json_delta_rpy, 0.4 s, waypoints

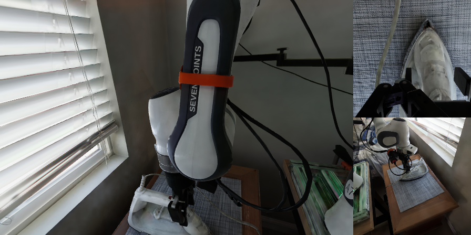R 370 0 89, -10 0 -100, 2 100 0, 62. Camera 263 318 516, 32 -86 -39, -94 -32 -6

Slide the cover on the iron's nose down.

{"arm": {"position": {"x": -29.8, "y": 1.3, "z": 1.2}, "rotation": {"roll": 0.1, "pitch": 3.6, "yaw": -0.5}}}
